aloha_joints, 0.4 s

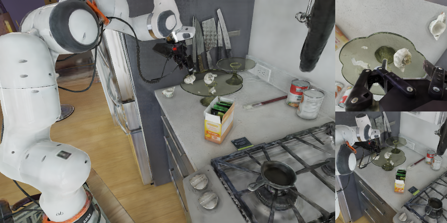R joints 30 18 -14 -94 -4 125 31, 684 178 180, 24 -7 -97, 23 97 -1, 80. Camera 38 -491 576, 50 67 -55, 75 -65 -10
[0.518, 0.317, -0.252, -1.640, -0.072, 2.176, 0.536, 0.94]

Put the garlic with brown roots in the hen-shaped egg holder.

[0.499, 0.370, -0.249, -1.661, -0.052, 2.263, 0.501, 0.94]
